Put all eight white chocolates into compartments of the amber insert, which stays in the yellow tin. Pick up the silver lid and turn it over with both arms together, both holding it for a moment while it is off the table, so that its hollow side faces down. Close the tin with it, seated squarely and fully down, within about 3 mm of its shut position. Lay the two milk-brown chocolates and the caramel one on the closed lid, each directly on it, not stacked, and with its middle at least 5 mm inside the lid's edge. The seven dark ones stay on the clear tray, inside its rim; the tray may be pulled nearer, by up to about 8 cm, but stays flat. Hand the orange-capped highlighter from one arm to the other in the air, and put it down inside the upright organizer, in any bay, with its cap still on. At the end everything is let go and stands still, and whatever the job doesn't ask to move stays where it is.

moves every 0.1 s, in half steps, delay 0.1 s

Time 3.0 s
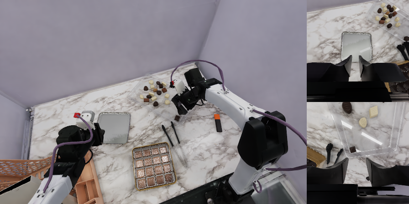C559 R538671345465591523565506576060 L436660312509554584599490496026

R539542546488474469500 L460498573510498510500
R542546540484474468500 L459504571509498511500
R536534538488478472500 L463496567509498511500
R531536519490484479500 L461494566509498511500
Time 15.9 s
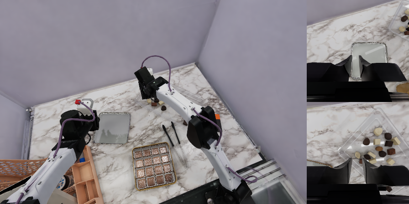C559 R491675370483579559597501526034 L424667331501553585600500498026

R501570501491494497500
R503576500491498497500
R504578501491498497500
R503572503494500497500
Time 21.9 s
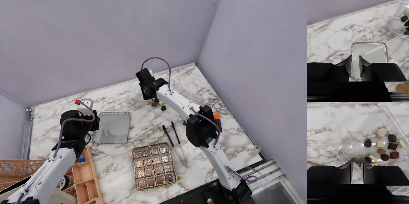C559 R491679371482580557596501529023 L424667330501553585600500498026

R515412401493504496490
R507422395494504497490
R506454405494504497490
R511488405491506494490
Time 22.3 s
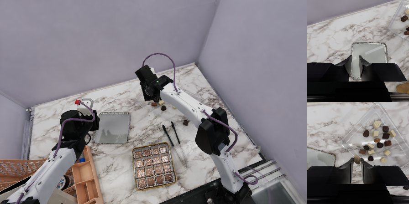C559 R493664359481581556596502528023 L424667330501553585600500498026

R514508405490508493490
R515512401490508493490
R507504401493508496490
R504494404496508499490
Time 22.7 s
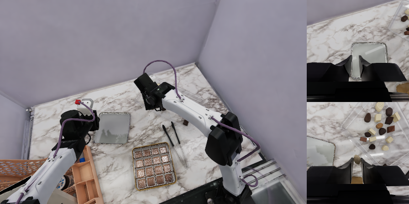C559 R496665344485584551596500527023 L424667330501553585600500498026

R504492404497510500490
R505496432500508500490
R506502433499510499490
R507506429497510497490
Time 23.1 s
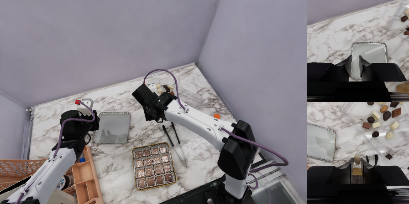C559 R496663330485585550597501526023 L424667330501553585600500498026

R511510414496510496490
R509506428496508496490
R509502425496508496490
R516504423496508496490
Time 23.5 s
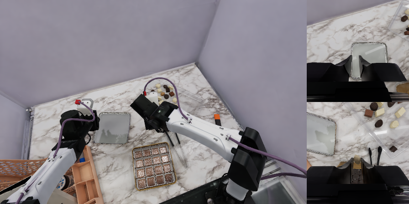C559 R497663319485586549597503524023 L424667330501553585600500498026

R524514406494510492490
R519514423493506490490
R517516425494508492490
R522524432494508492490
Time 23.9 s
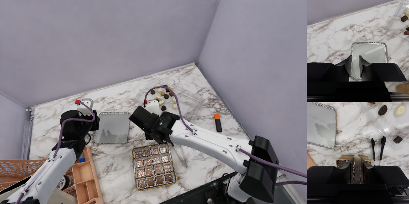C559 R497662308485587548597504523023 L424667330501553585600500498026

R526528436494508489490
R519532440496506490490
R515532456500506492490
R519538463500506492490
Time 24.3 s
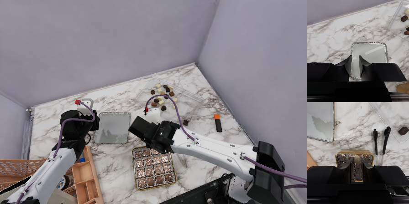C559 R499665299486588546598504521023 L424667330501553585600500498026

R514536472500506492490
R507530482503504494490
R504526487503504494490
R505526489503502494490
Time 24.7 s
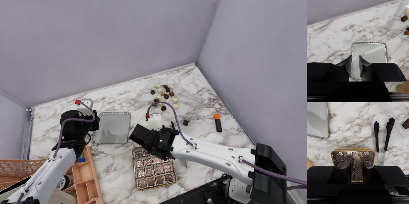C559 R500669295488589545598503520023 L424667330501553585600500498026

R506524491503502494490
R506526494503502494490
R507528496503502494490
R507526496501502493490
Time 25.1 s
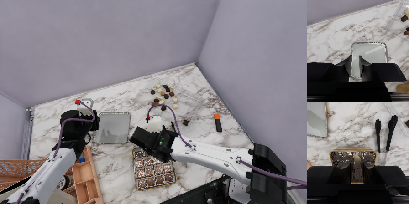C559 R500672294488588545598503520023 L424667330501553585600500498026

R507520496501502493490
R506516494501502493490
R507516496501502493490
R508516494500502492490
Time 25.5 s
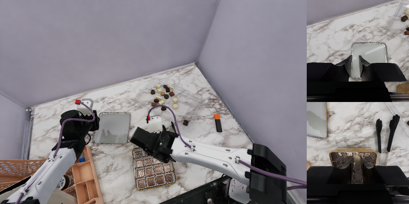C559 R500673294487588546598504519023 L424667330501553585600500498026

R510516493501500490490
R510514493501500490490
R510514493501500490490
R510514496500502492490
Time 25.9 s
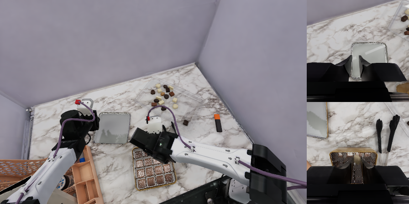C559 R499672294487588546598504519023 L424667330501553585600500498026

R511516497497502492490
R511516497497502492490
R508514497497500494490
R506508500
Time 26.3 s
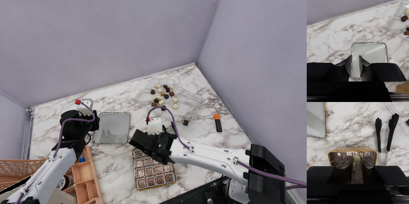C559 R500674294490588547598501519023 L424667330501553585600500498026

hold
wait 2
R499506501
R500514500
R499520499
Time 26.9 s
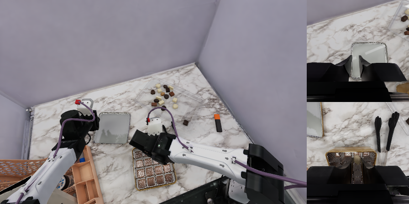C559 R501675293491588546598500519023 L424667330501553585600500498026

R494522500
R490514504
R487508504
R487502504
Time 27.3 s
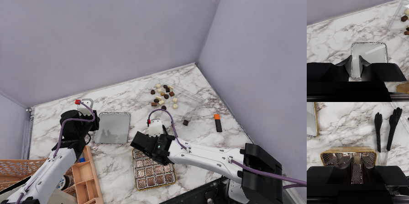C559 R502678293493589545598499519023 L424667330501553585600500498026

R487500504
R487500504501498504514
R487500504501498504506
R490500504501498504505
R493502502
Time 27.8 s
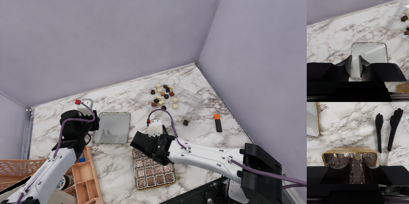C559 R501678293491588546598500519031 L424667330501553585600500498026

hold
hold
hold
R506466500
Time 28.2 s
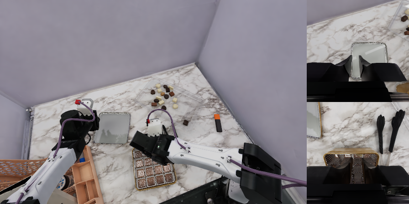C559 R500678294490588546598501519029 L424667330501553585600500498026

R507434504
R514414522497504500517
R515400539497508503517
R529418562496514504513
R544438573494516503500
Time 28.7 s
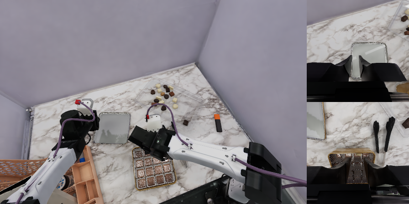C559 R501671297492588546599500517045 L424667330501553585600500498026

R542456566493514502500
R538466567494512503500
R529472570494512503500
R531484577492514503500
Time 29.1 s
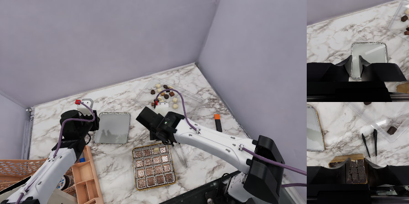C559 R507666309496589545600500507045 L424667330501553585600500498026

R532492582490516502500
R535494581490516502500
R532490579492514503500
R531486580493514504500
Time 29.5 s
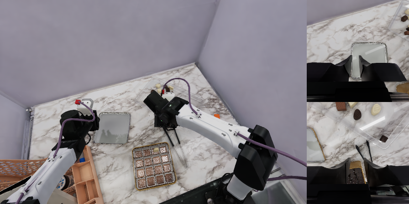C559 R513667322501591542600500497045 L424667330501553585600500498026

R532486582493516504500
R534488580493516504500
R535490579492516503500
R535492579492514503500
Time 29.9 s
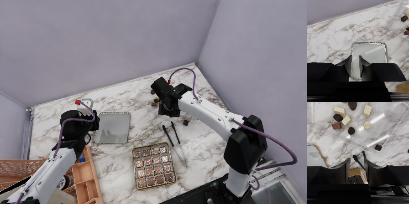C559 R518667336504591540599501487045 L424667330501553585600500498026

R534492574492514503500
R535498573492514503500
R536502572492512503500
R531502560493510502500
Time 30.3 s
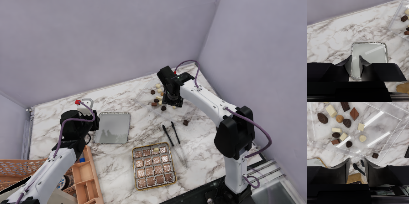C559 R523668350507592538598501478045 L424667330501553585600500498026

R531508560493508502500
R529510553493508502500
R526508551494506503500
R522504532494504503500
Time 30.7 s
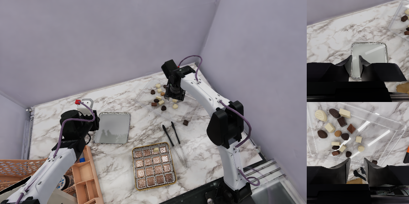C559 R528671361510593536596501473045 L424667330501553585600500498026

R517502522494502503500
R513498518
R509496522497502503500
R512498520
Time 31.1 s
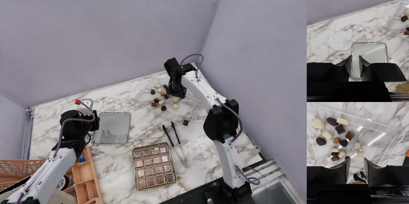C559 R530674365510593534596500471045 L424667330501553585600500498026

R513500518
R514498511
R513496513
R510494513
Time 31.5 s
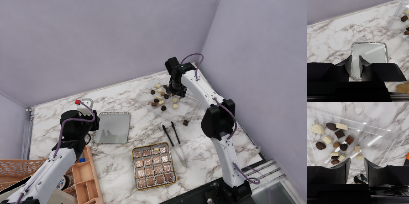C559 R531676368511594533595500470045 L424667330501553585600500498026

R509494514499502504500
R507492510
R506490503
R506488497
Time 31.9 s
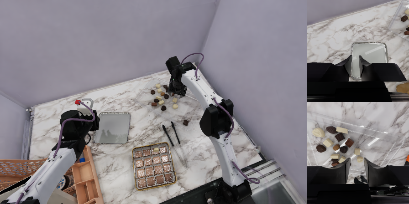C559 R532677371511594533595500469045 L424667330501553585600500498026

R504486499
R504486499
R504486499
R503486500
R501486501
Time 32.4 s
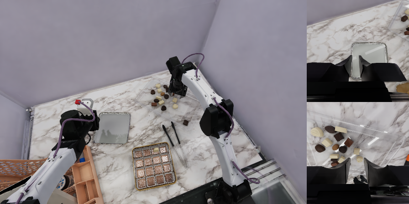C559 R533677370511594532595500469045 L424667330501553585600500498026

R499488501
R500494500
hold
hold
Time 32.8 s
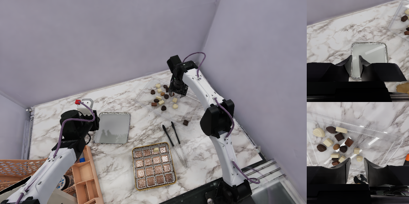C559 R533676370510594532595501469045 L424667330501553585600500498026

hold
R499516504500500500491
R497532509500500500491
R497532509500500500493
R497544509
R499550507
